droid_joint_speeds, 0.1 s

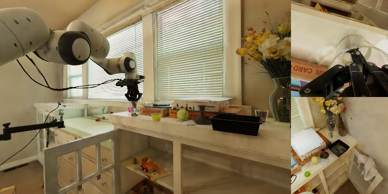R joints 19 51 14 -50 -12 110 5, 739 356 79, 14 8 -99, -43 90 1, 9. Camera 197 -453 164, 62 78 -3, 78 -62 -2

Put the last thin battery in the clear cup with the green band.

[0.02, 0.05, -0.01, 0.14, 0.05, -0.17, -0.03, 0.97]
